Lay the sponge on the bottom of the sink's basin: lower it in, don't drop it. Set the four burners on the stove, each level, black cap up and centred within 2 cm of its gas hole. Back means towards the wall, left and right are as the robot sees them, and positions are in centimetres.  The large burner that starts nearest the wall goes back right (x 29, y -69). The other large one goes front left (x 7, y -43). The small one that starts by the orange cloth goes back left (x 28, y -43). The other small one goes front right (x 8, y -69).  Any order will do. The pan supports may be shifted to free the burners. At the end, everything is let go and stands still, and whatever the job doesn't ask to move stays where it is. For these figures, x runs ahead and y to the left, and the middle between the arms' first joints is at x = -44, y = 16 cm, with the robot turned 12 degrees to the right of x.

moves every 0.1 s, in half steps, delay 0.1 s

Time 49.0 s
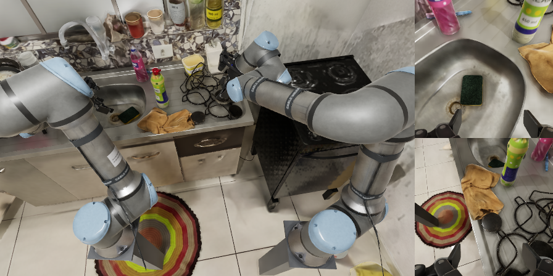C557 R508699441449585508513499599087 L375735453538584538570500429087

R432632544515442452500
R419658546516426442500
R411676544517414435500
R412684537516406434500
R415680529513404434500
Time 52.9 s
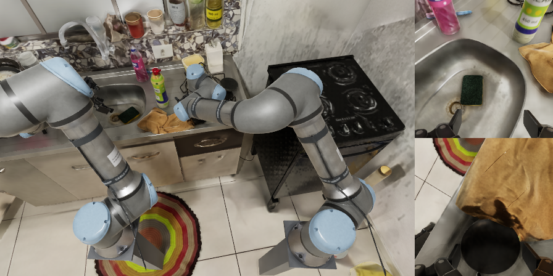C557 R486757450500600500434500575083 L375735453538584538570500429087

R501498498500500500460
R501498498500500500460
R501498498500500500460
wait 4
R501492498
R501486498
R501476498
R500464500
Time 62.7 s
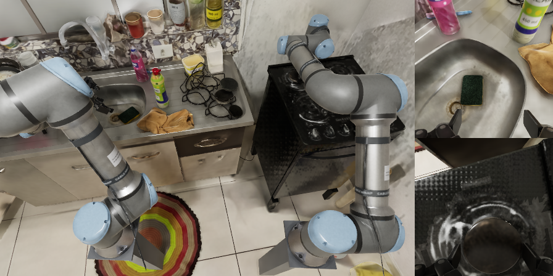C557 R618733498500600500510500600087 L375735453538584538570500429087

R500446503
R500446503
R499446502
R499456502
R499468502
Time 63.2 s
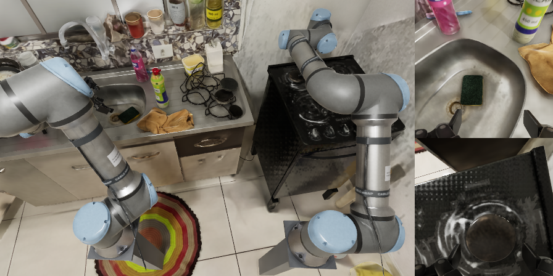C557 R618726499500600500510500600087 L375735453538584538570500429087

R499478502
R500484503
R500488503
R502492501
hold
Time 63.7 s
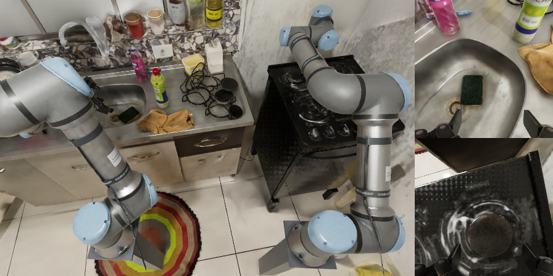C557 R618723499500600500510500600087 L375735453538584538570500429087

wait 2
R500504500
R500504500
R500504500
R500504500
R500504500
R501504498
R501504498
R487508497
R451514495500500503500
R399526488505500507500
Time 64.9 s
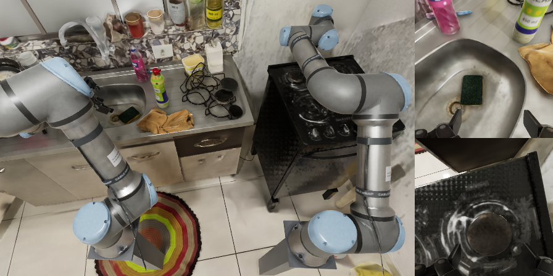C557 R617723499500600500510500600087 L375735453538584538570500429087

R334536474506502511500
R279542454510504516500
R235550426510504522500
R285540433508504518500
R270542407507502519500
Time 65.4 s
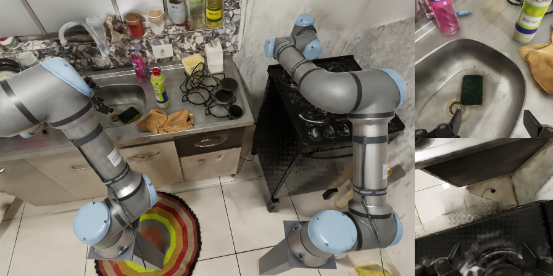C557 R592730494494600503511498599087 L375735453538584538570500429087

R266544382506502521500
R314534400505502518500
R305534376503502521500
R314534360503502521500
R319532348500502521500
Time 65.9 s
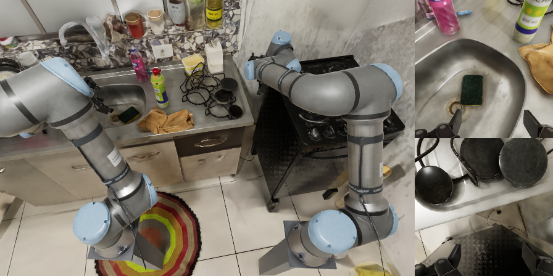C557 R561737479484598506513496599087 L375735453538584538570500429087

R340526351500500521500
R378518379500500516500
R420510416499500510500
R453502451500500506500
R474498475
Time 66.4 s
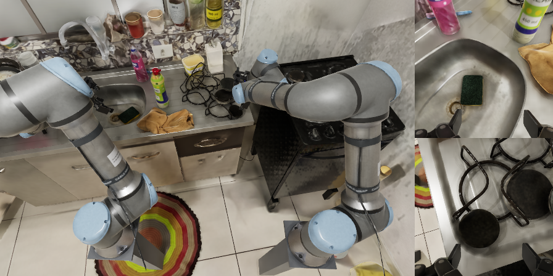C557 R539741459475597506514498599087 L375735453538584538570500429087

R486496488
R493494496
R496494499
R497494500
R499496502
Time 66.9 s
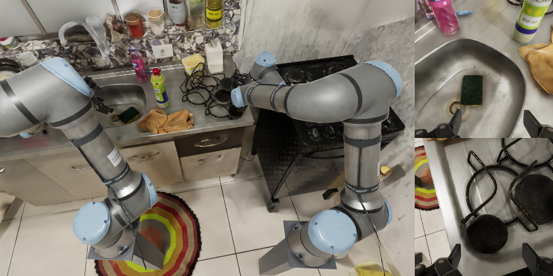C557 R537741457474596506514498599087 L375735453538584538570500429087

hold
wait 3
R497510500499500492500
R496518499498500485500
R493528499497502476500
R491538498495502469500
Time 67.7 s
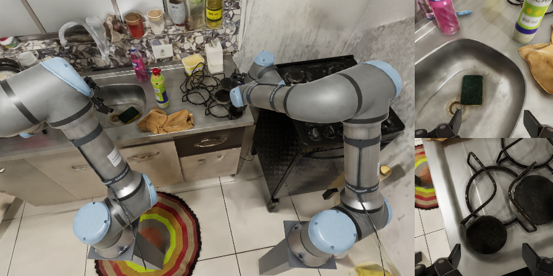C557 R536741457476597506514497599087 L375735453538584538570500429087

R490542496495502466500
R490542496496502465500
R490542496497502468500
R493542496497500470500
R494542498497500479500
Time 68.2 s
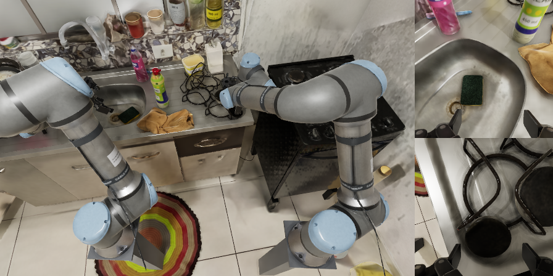C557 R535746457492600505514497599087 L375735453538584538570500429087

R497542497498500485500
R498536499498500490500
R500532500
R500528500
R501526498
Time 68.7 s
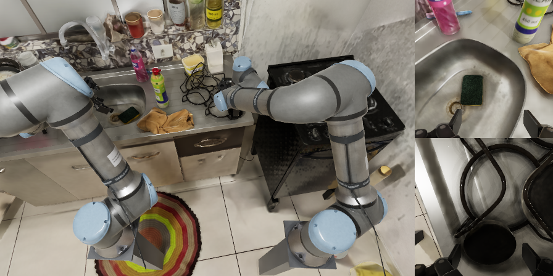C557 R534751457500600504514496599087 L375735453538584538570500429087

R500520500
R501514498
R501510498500500500460
R501508498500500500460
R501508498500500500460
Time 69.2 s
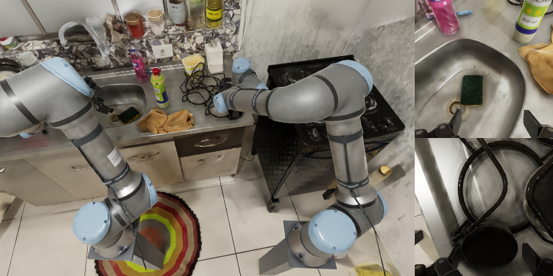C557 R534753457500600504514496599087 L375735453538584538570500429087

R503508497
R503506497498500499460
R503506497498500499460
R503506497498500499460
R503506497
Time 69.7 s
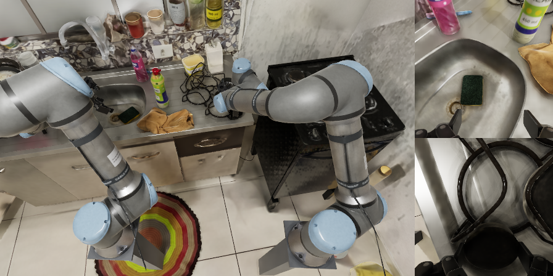C557 R534753457500600504514496599077 L375735453538584538570500429087

R503506497
R503506497
R503506497
R503500497
R501494496
R501482496
R501472496
R501470498
R499460502
R499456502
R499460502
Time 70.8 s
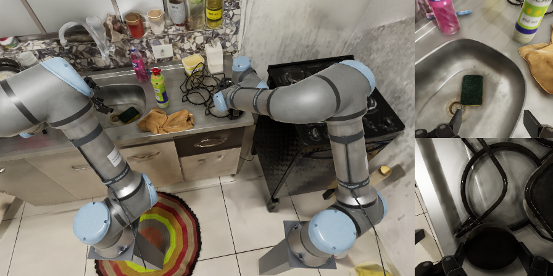C557 R534751456501600503514497599077 L375735453538584538570500429087

R499468502
R499478502
R499486502
R500490503
R500492503
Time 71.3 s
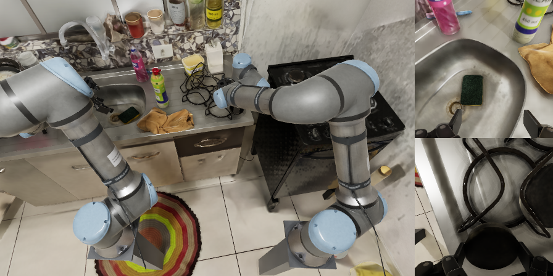C557 R534747456501600503514497599077 L375735453538584538570500429087

R499496502
hold
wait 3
R534466498498508499490
R596402491495524496490
R628370482494532495490
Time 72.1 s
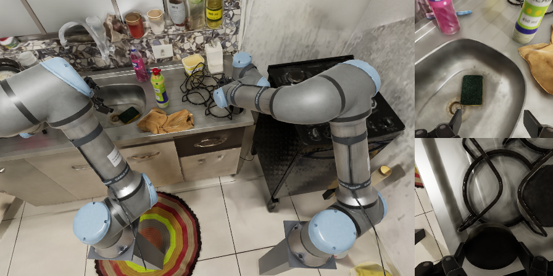C557 R535745457501600503515497599077 L375735453538584538570500429087

R615384484495530496490
R583418485497522497490
R550454488498512499490
R527478494498506499490
R514490496
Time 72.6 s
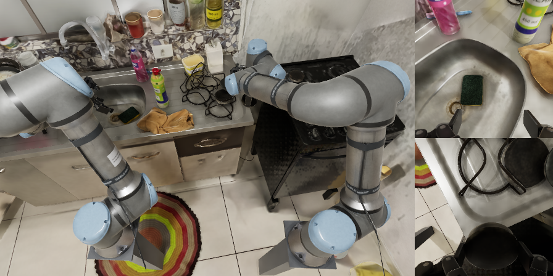C557 R549730455503600501527498596077 L375735453538584538570500429087

R508496497
R504500498
hold
hold
hold
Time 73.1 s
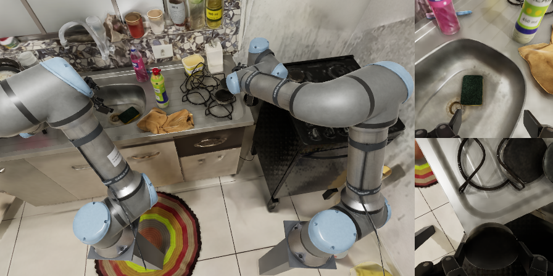C557 R551729454503600501528498596077 L375735453538584538570500429087

hold
R513502509500506500490
R556500533497520497490
R625496567494540495490
R709494599488564492490
R687496585490558494490
R757494593487574491490
R698496565490558494490
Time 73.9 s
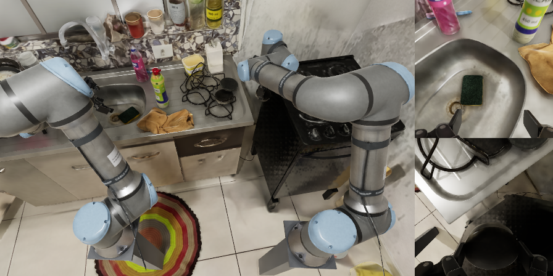C557 R570728464505600497548500588077 L375735453538584538570500429087

R775494566487576491490
R715496546490558494490
R796496537487578491490
R732498521490560494490
R805496502487578491490
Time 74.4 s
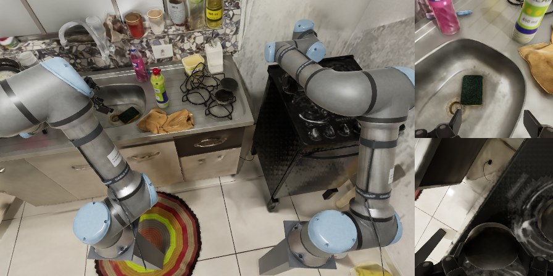C557 R606727474507599488575503566077 L375735453538584538570500429087

R736498495488560492490
R797498471485576492490
R728500472487558494490
R772498446485570492490
R704500453488552495490
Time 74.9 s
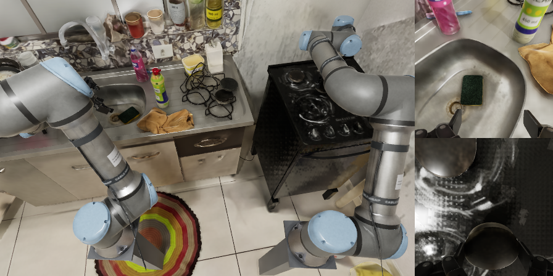C557 R646726473505598480594502535077 L375735453538584538570500429087

R728500432487558494490
R720500422488556495490
R690502427488550495490
R638502443493536496490
R584502462494522498490
